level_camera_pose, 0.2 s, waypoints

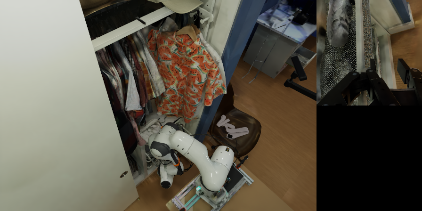R 117 1706 614, 17 69 70, 52 55 -66, 40. Camera 1409, 0 81 58, 100 0 0
R529926404517569570552555434040

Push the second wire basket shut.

R520930411504563578545568443044
